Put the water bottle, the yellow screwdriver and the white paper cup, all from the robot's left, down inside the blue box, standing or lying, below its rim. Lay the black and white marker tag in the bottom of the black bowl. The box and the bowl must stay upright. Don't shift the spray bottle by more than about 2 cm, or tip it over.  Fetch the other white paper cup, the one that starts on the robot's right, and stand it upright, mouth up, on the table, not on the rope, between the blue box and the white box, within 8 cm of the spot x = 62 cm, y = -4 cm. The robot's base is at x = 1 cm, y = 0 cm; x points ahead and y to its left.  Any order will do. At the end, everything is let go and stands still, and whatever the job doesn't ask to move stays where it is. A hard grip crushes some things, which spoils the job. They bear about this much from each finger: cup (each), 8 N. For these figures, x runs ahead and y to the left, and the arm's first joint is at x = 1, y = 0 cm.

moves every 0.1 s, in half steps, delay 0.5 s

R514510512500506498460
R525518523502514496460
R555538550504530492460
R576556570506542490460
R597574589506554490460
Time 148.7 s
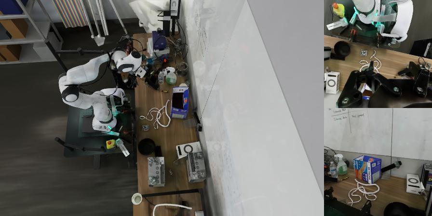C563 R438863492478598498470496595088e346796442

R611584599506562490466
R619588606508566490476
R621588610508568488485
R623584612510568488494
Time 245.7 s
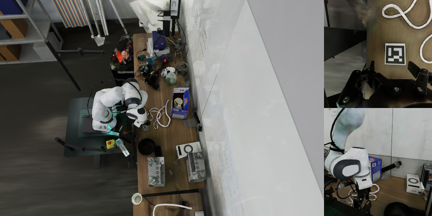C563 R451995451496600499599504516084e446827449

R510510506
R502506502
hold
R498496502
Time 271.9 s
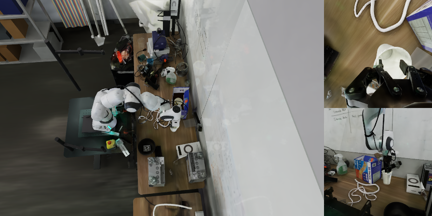C563 R529977447500600500571500570049e447829441

R498496498
R498496498
R496496498
R496496500
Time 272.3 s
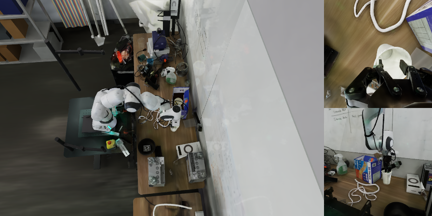C563 R529977448500600500571500570049e447829441

R496496500
R496498500
R494498500
R494500500
R494500500
R494500500
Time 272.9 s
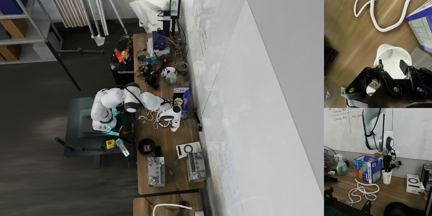C563 R530977448500600500571499570049e447829441

R496500500
hold
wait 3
R502516500
R504532500
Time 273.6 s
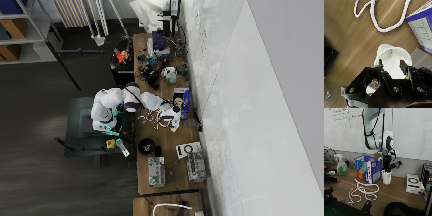C563 R529977448500600500571500570049e447829441

R504548500
R508562500
R510564500
R518560499
R522552499
R524546497
R524536497
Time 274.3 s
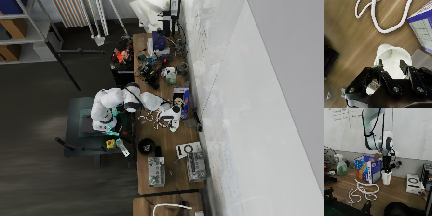C563 R527979448498600500571501570049e448830441

R524528495
R524524495
R524520495
R524520497498500496478
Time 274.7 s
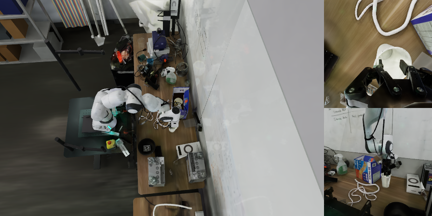C563 R526985448497600501571501570049e449833441

R522520497498500496478
R520520497498500496480
R514518498498500496490
R508512502
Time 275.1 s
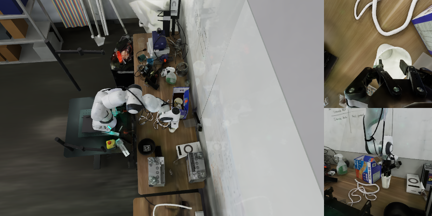C563 R526986448497600501571501570049e450835441

R500500500500500500500
R500500500
R500496498
R498496498
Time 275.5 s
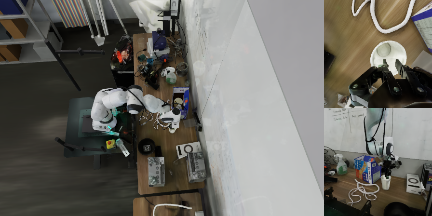C563 R529988447499600501571500570027e451836441

R496496498
R494496498
R494496498
R488482500
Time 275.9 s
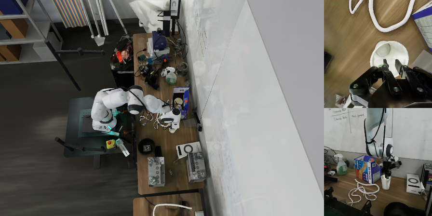C563 R529989448500600500571500570027e452838441

R482468501
R476434503
R470402505
R460360503
R446332500
R432314498502500506540
R420306496502502506540
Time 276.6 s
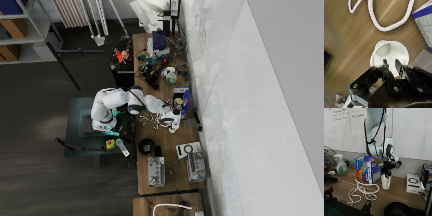C563 R530988447501600500571499570027e451836441

R414328495504502506540
R412352497504500506540
R422396500504500506540
R432430502504498506531
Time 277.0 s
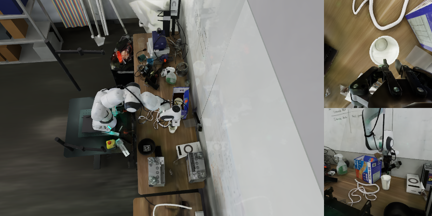C563 R530971447502600499571499571030e444825442

R446460502506498506522
R456478505506496506514
R464488503506496506505
R468488503504496504500
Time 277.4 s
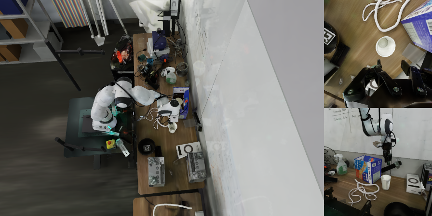C563 R525948446502600498572499569065e432811442

R472488505504496504500
R474486505504496504500
R476486503504498504500
R482486501
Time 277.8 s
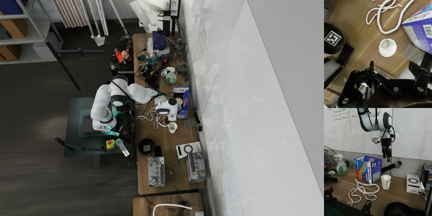C563 R521945446502600498572500569087e428807442

R490490500
R496496500
hold
R502504500
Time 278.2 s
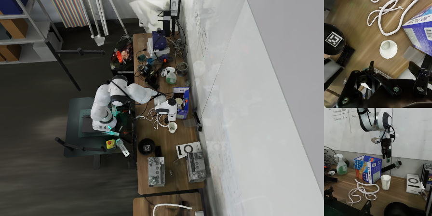C563 R519945446500600500571500570087e427806442

R504506500
R504504500
R504504500
R504504500
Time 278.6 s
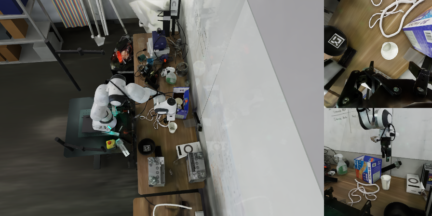C563 R517943446500600500571500570087e425805442

R504504500
R504504500
R504504500
R504504500
R504504500
R506504500
R506502500
R506500500
R506500500
R504500500
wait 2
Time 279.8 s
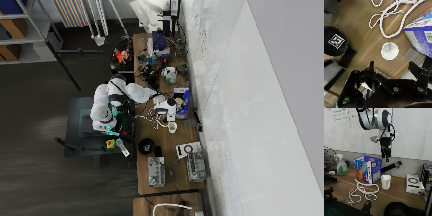C563 R517943446499600500571500570087e425805442

hold
hold
hold
hold
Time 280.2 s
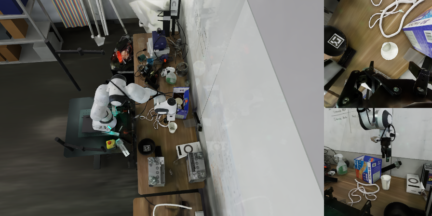C563 R518943446499600501571500570087e425805442

done
